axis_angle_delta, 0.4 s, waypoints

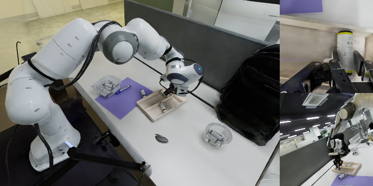R 667 -70 18, -1 50 -87, 100 4 1, 23. Camera 43 -510 753, 47 54 -70, 75 -66 0

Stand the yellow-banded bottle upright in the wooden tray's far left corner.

position: -0.7 0.0 2.1; rotation: 0.15 -0.43 0.89 0.9; gripper: 0.0
